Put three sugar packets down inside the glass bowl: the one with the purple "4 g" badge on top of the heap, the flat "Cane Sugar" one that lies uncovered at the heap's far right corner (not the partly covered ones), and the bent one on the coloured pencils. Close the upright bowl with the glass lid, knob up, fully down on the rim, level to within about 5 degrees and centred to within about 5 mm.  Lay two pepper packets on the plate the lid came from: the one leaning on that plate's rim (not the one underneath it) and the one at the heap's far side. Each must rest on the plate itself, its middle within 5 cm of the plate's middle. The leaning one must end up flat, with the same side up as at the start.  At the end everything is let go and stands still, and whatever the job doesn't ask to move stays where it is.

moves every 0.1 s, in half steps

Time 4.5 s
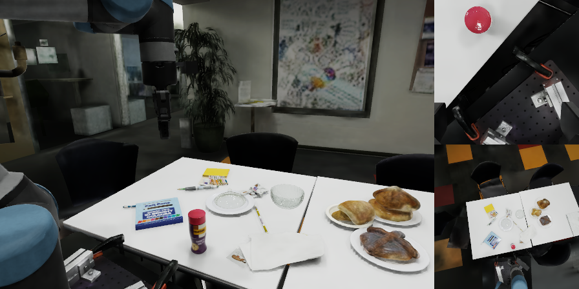C517 R469539399499600497527498404085

R506504508
R509510516
R525524537
R534534552
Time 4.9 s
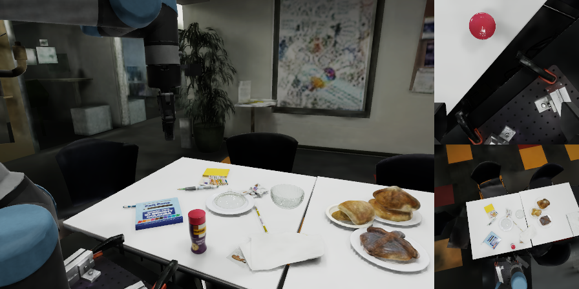C517 R472542404499600498527498404085

R550552577
R558560591
R567570604
R567570607500502500500
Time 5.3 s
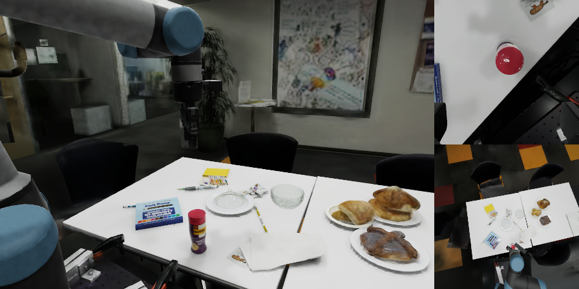C517 R482551418499600498527498404085

R568572609502502499487
R568570609503502500487
R570572608501502502488
R568572609
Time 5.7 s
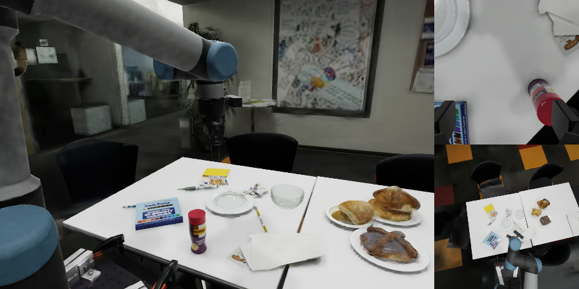C517 R495564438499600499526499403072

R568572609
R568572609502502499500
R568572609
R568574609
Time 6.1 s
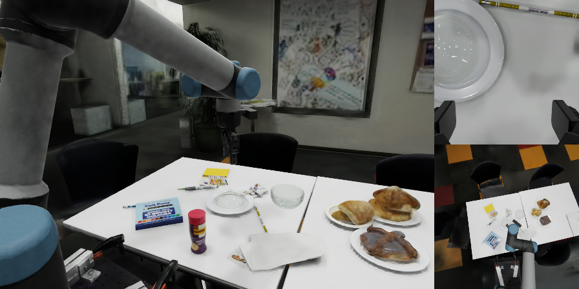C517 R510578460500600500525500403072

R568574609
R567574607
R566578606500502500500
R566580606
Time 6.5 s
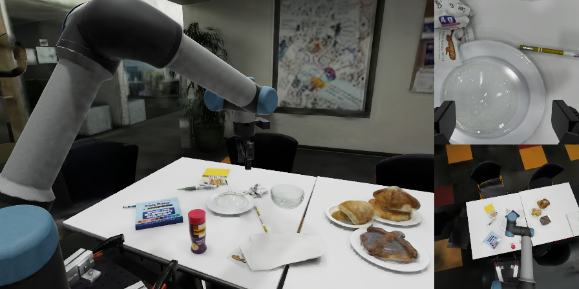C517 R521589478500600500524500403072

R560588597
R558590591
R545582574
R537572560
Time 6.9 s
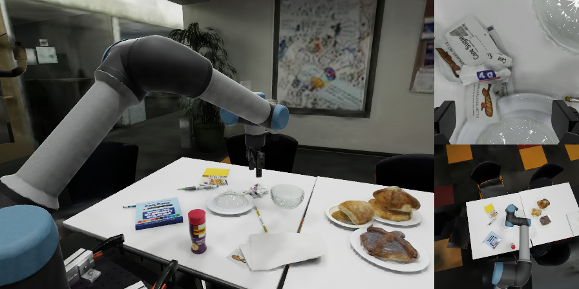C517 R533604495501600500524500403072

R520552537
R512538523
R502518509
R498510504
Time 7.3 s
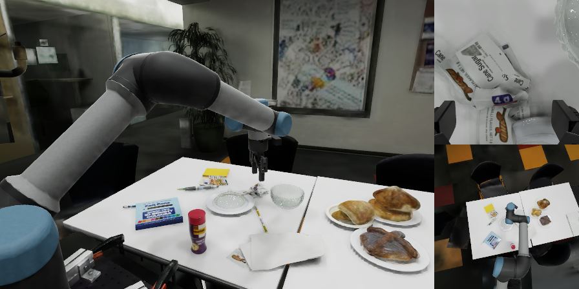C517 R537610501501600500524500403072

R494506499
R494506499
R496506498
R496506498
R496506498
R497504500
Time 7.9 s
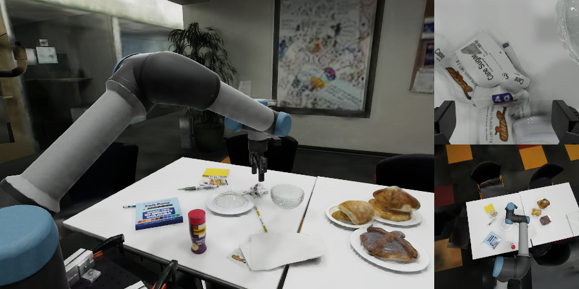C517 R536611500500600500524500403072

hold
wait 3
R497508500
R493516500
R490536500
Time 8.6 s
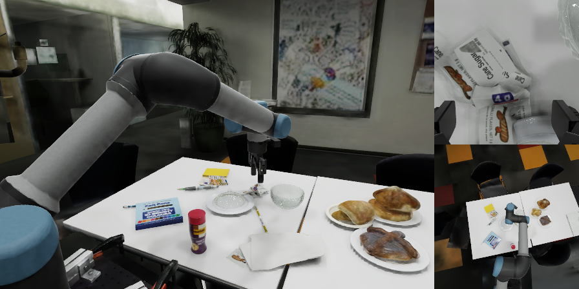C517 R535613500500600500524500403072

R488550501
R493554500
R497548502
R500532500
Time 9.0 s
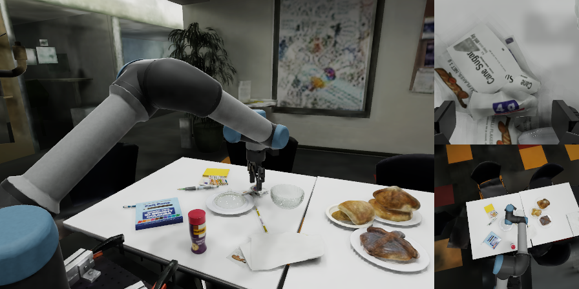C517 R534622501500600500524499403072

R500522500
R500508500
R500506500
hold
